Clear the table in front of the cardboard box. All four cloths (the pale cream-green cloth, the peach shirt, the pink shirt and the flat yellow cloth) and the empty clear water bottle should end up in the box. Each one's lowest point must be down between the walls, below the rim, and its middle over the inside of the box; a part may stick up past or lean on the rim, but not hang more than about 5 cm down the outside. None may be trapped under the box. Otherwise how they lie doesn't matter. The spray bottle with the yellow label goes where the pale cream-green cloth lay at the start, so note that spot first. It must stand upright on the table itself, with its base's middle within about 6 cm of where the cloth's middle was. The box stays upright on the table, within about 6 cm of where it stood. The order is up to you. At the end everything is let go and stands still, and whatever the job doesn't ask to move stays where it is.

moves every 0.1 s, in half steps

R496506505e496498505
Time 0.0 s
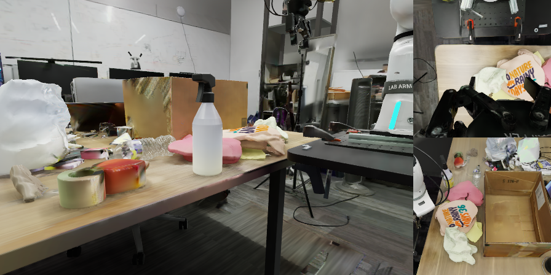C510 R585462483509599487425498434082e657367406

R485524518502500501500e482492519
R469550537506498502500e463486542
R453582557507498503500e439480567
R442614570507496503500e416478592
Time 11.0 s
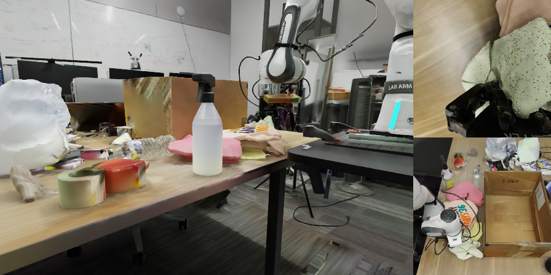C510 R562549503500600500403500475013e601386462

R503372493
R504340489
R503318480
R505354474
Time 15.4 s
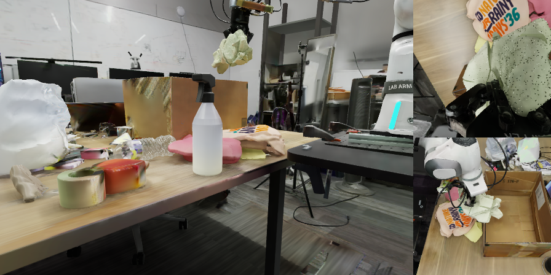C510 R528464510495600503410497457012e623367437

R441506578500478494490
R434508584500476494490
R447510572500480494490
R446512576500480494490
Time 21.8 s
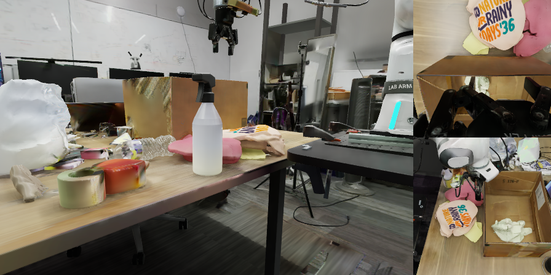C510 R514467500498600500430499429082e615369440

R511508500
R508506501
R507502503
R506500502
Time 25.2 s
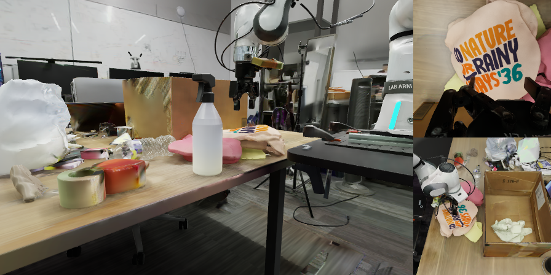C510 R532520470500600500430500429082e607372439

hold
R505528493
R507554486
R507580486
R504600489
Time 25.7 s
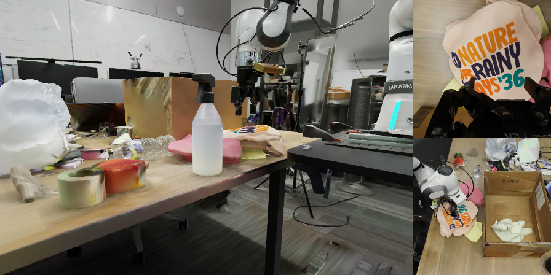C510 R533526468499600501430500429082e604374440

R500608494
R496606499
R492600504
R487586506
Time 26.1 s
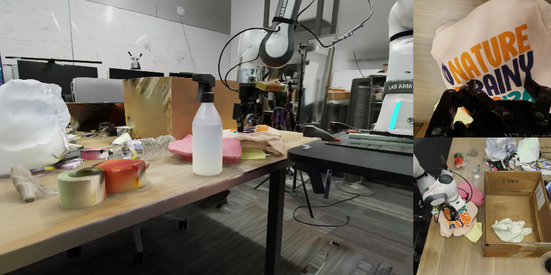C510 R535539467499600500430500429082e595380443

R484576509
R484552509501500498460
R486532508501500498460
R486516508501500498460
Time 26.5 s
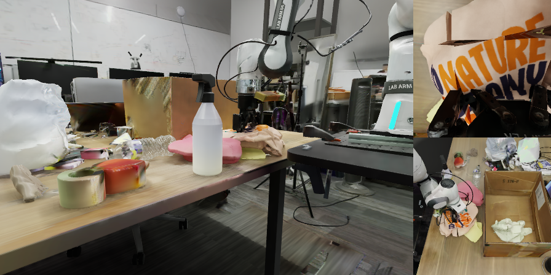C510 R534547467500600500430500429066e589386445

R489506507500500500460
R492504505500502500460
R493504506498502499460
R494502504499500497460
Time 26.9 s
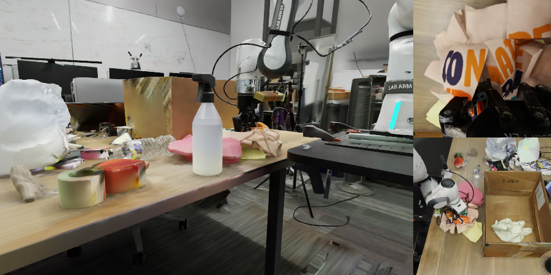C510 R534547467499600500430500429030e589386445

R494500504499500497466
R494498504499500497474
R495496502499500497483
R497496501499500497490
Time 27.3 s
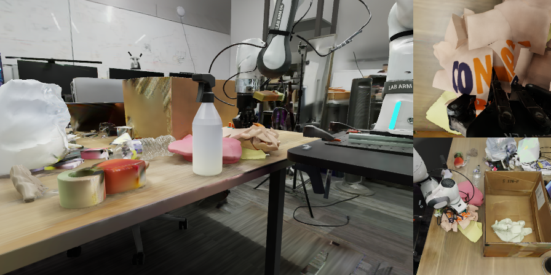C510 R533547468499600501430500429009e589386445

R499494502499500497492
R499492502499500497492
R499488502499500497492
R499482502
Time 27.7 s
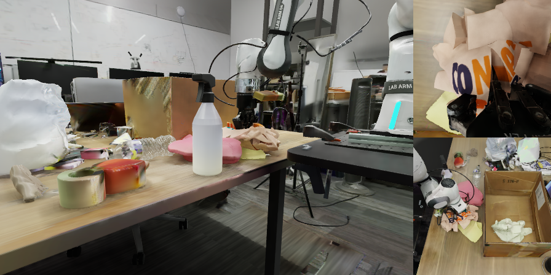C510 R533546468499600501430500429008e589386445

R500478500
R500452500
R503428499
R503390497
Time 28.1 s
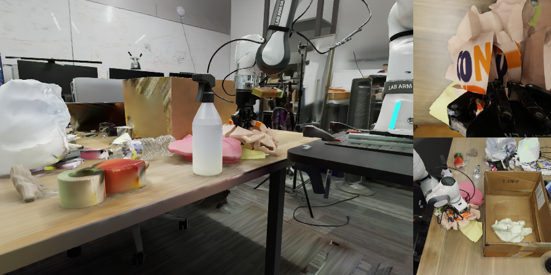C510 R532542469499600501430500429008e592383444

R507362494
R505342491
R506332489
R503332486
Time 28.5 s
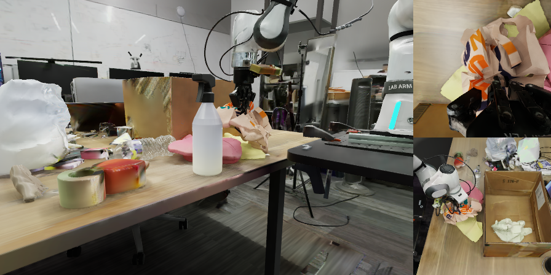C510 R530522469499600502430501428008e605373439

R500334483
R493340478494502498492
R483342477494500500492
R471344474494500500492
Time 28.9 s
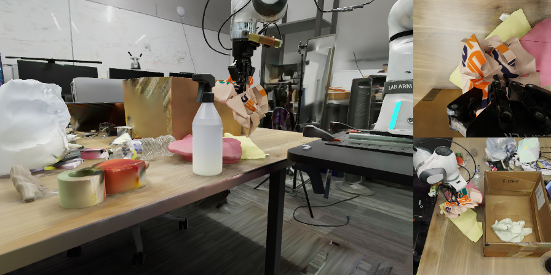C510 R528499468500600503430502429008e619367432

R463348473492500499492
R457350471492500499492
R454352470492500499492
R458370469492500499492
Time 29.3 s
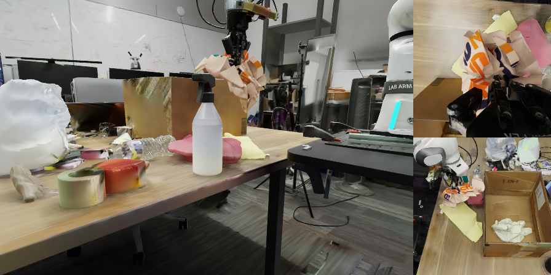C510 R522478467499600504430502429008e627365428

R462388471493500497492
R474428473493500497492
R483460477491500496492
R491482479490500498492
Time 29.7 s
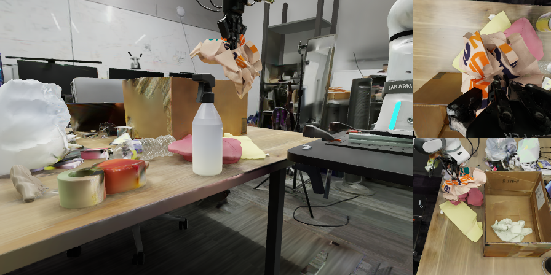C510 R519467466499600504430502429008e628364427

R494490481490500498492
R494492481492500499492
R494492483492500499492
R493492485492498499492
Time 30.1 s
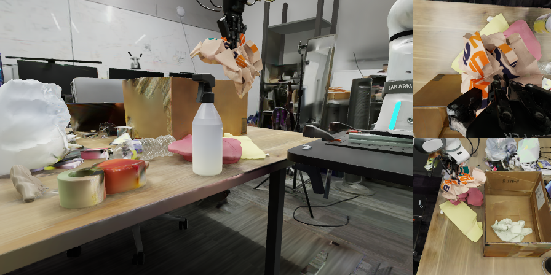C510 R519467464500600502429501430008e628364427

R493494491
R495498496
hold
R499504504
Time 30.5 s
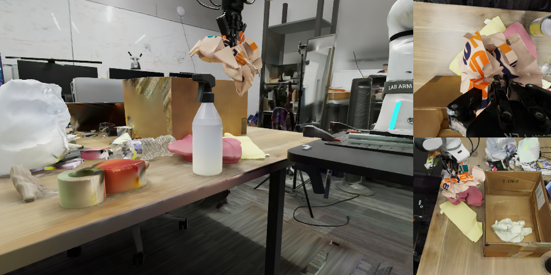C510 R518466463500600500430499429008e628364427

R499504504
R500502504
hold
hold
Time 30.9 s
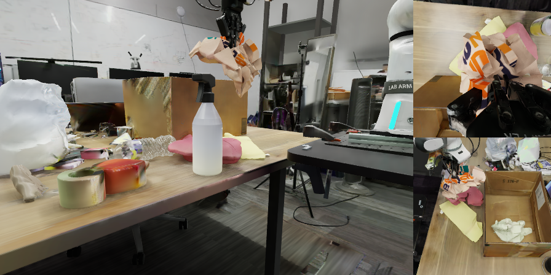C510 R518466464500600499430500429008e627364427

hold
hold
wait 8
R486478514502500501492
R472456528503500503492
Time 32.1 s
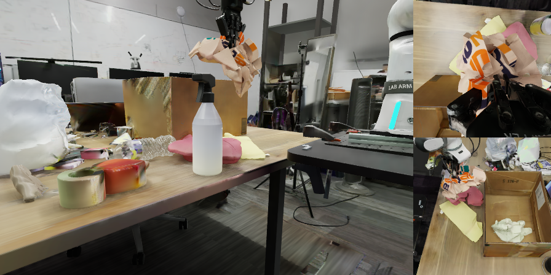C510 R518465464499600500430499429008e627364428

R449426551504500506492
R431410570504500506492
R424424578505500504492
R420448581505500504492
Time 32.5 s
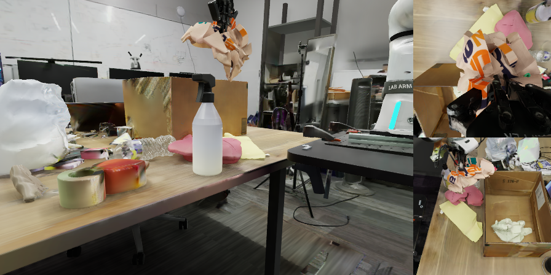C510 R511453471495600501430497429008e626365429

R419470579
R437490560
R436500562504498500492
R432504566
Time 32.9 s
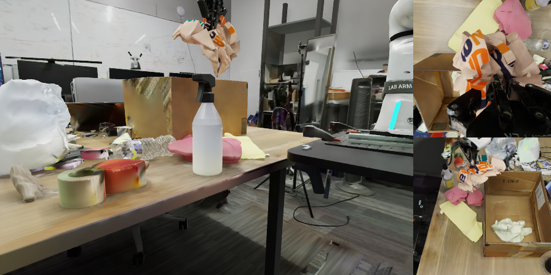C510 R500448481492600502430496429008e617368434

R425504574506498500492
R438506564
R437508566504500500492
R432508568506500500492
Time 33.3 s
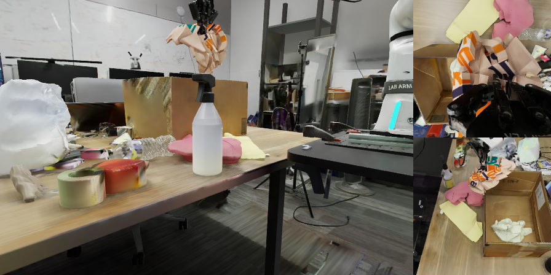C510 R492447489490599503430495429008e608372438

R425508574506500502492
R438508562
R435514565506498500492
R430516568
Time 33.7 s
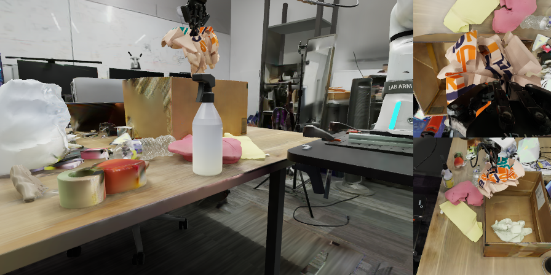C510 R484447498488599505430495429008e601377443

R423516574506498502492
R434516561
R435532559
R434546556506500502492
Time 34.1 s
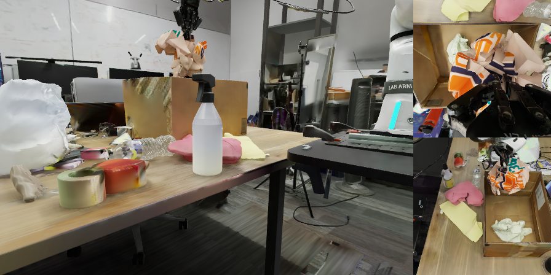C510 R476449506486599506430494429008e594383447

R428556561506500502492
R441550548
R449564541
R456578533
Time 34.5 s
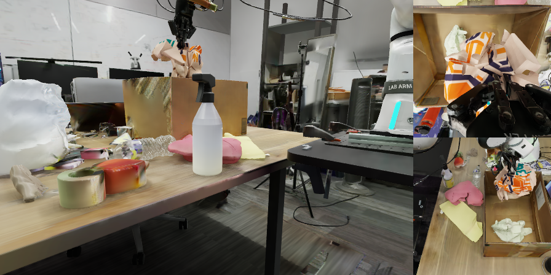C510 R470457513486599506430494429008e586392452

R459590530
R463576525
R470582519
R474586514506498502492
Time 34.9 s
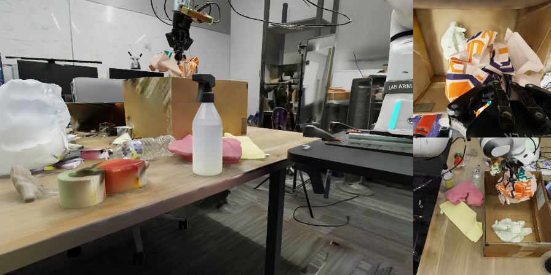C510 R466468516486599506429494429008e582397454

R479596509506498502492
R485582507
R490588505
R492592504
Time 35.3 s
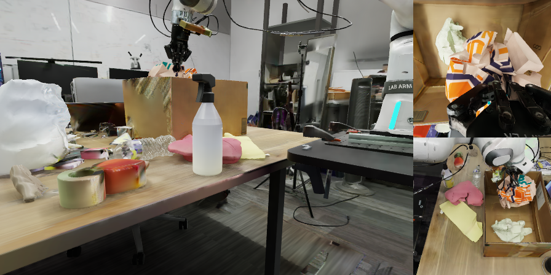C510 R465479517485599506429494429008e580401456

R492600504
R495586502
R495588502
R495592502
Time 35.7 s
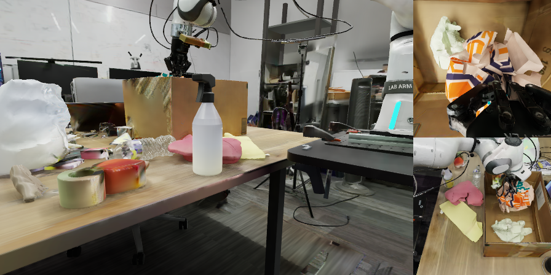C510 R464491517485599506429494429008e578405457

R495600502
R495586502
R495590502
R495592502
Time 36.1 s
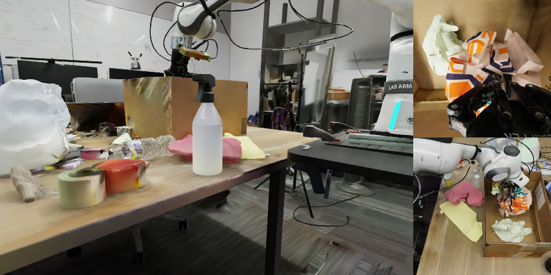C510 R464503518485599506429494429008e576409458

R493600502
R496584500
R494588500
R494594500
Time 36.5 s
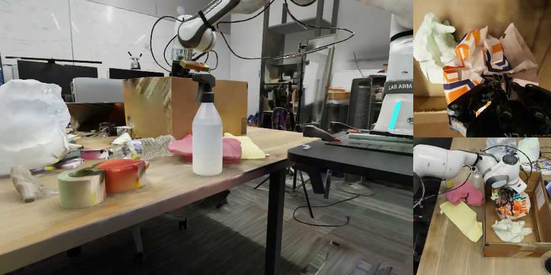C510 R464515518485599506429494430008e574415459

R494592500
R491590501506498500492
R490562503506498500540
R490538503506498500540
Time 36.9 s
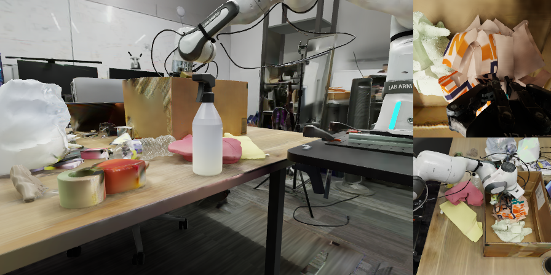C510 R464525518485599506429494430014e573420460

R490518503506498500540
R491508501506498500540
R494504500504498500540
R496500499504498500540
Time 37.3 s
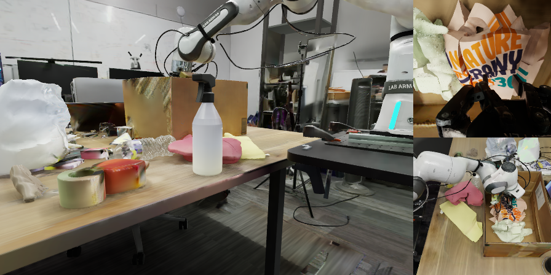C510 R463524518484599507429494430048e573420460

R500476494504496500538
R502452490503496497529
R512416473503496497521
R524388453501496492513
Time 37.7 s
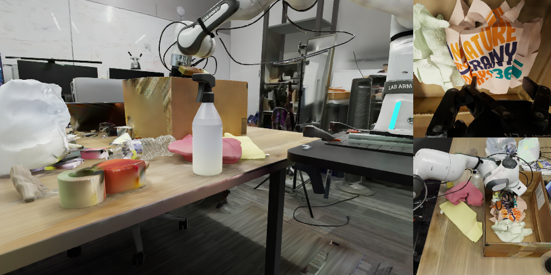C510 R462516519483598508429493429080e574416459

R540382421500494489500
R556388397497492484500
R567402378497492484500
R576412371498492482500
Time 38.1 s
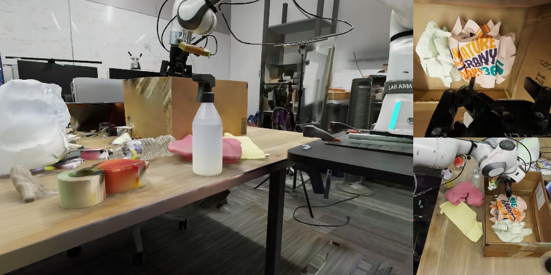C510 R464497508486599505432493427082e579402454

R583418371498494482500
R586420374498494482500
R586418378500496483500
R585418382500496483500
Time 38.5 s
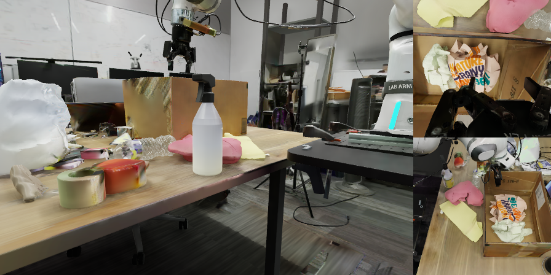C510 R471483490491600500435495424082e586389446

R584418384502496484500
R581420385501496485500
R573432401503496486500
R568444416504498489500
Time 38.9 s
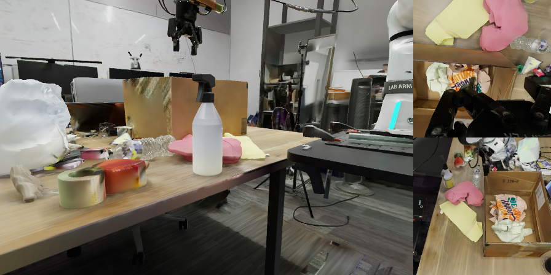C510 R479468473497600498438496422082e594380440

R551472449505500491500
R538494474505502493500
R529510492507502494500
R522516498507504494500
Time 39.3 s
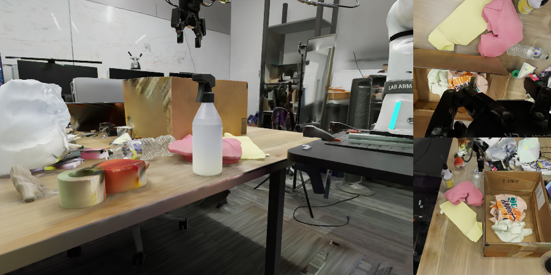C510 R482464468498600497439497421082e598377437

R520516499506504496500
R517514500506504496500
R515510501508502496500
R507504503507500498500
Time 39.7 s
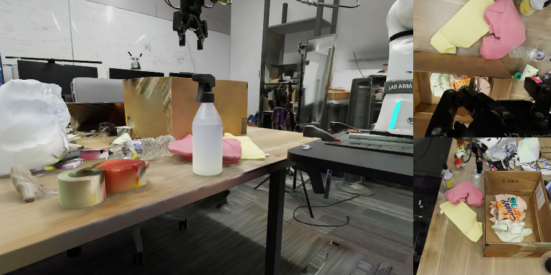C510 R484466468501600498438499422082e598377437

hold
hold
R497498503
R497500503
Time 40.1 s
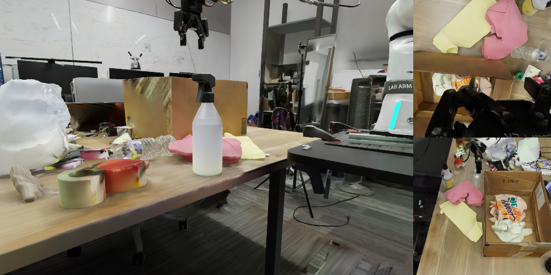C510 R485466468501600500438501422082e599376436

R497502503
R497502501
hold
hold
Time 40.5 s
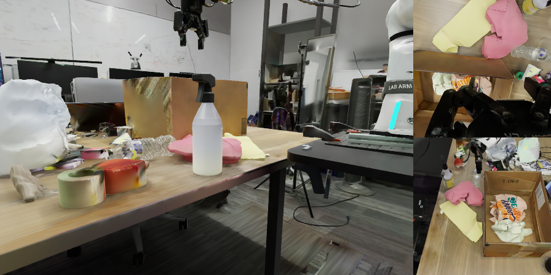C510 R485466469500600500438500422082e599376436

hold
R496518494e496504500
R495564479e485508501
R496630454503496499500e472518500
R505694425503494497500e457528501
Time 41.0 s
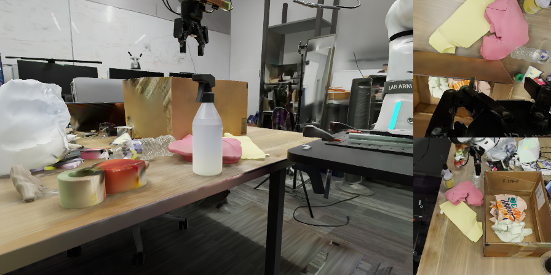C510 R485476465500600501439501421082e597377436

R517738397503490497500e446538501
R536752377501488498500e442542500
R551732374496488499500e445542499
R559686388494490500500e455536500
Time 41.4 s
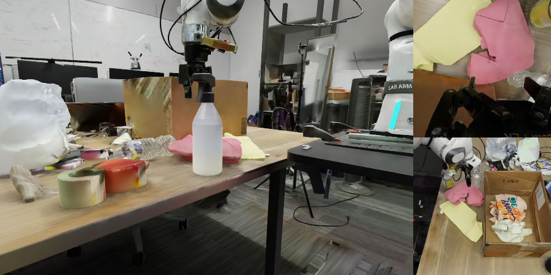C510 R491513447501600502445502417082e590382435

R547622419496494500500e471524502
R526560460e486512503
R507518488
R496498500
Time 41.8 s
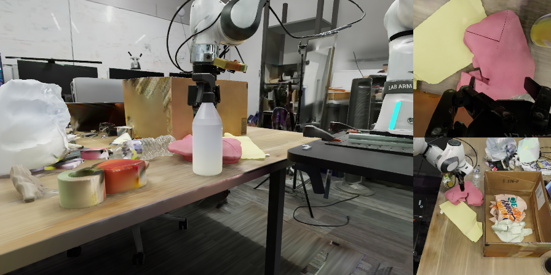C510 R496524439501600501447501415082e587385435

R492496504
R494496504
R494496504
R494496504
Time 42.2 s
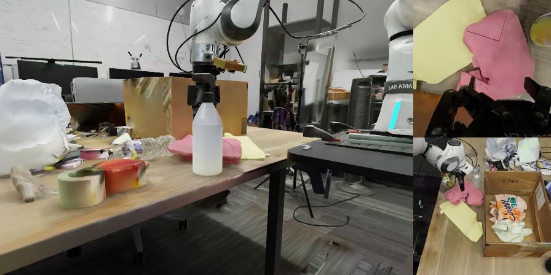C510 R496524439500600501447501415082e587385435

R494496504
R497496503
R497498501
hold
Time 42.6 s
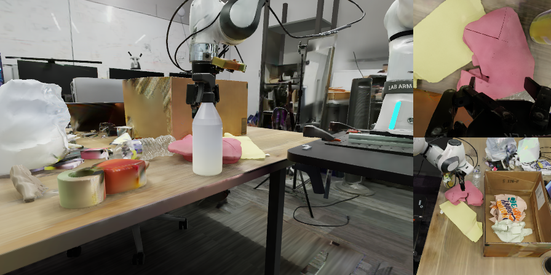C510 R495524439500600501446500416082e587385435

hold
hold
hold
hold
